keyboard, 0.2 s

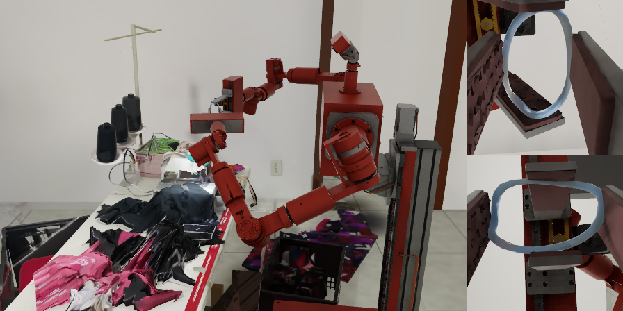R -60 475 1745, -44 0 -90, 1 100 0, 46. L -62 478 1732, -8 0 100, -100 0 -8, 28. Camera 904, 0 34 94, 100 0 0

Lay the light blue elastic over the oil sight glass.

R> x5 L> z14
